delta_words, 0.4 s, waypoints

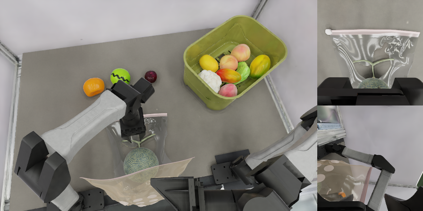R 5 467 14, -99 16 -1, -16 -99 2, 73. L -78 722 164, 1 100 -9, 99 0 16, 30. Camera 826, 1 92 38, 100 -1 0

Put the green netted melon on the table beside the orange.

R left 11 down 8 near 5 tipaway 2 ccw 1 tipright 2 open 1 L right 0 open 1
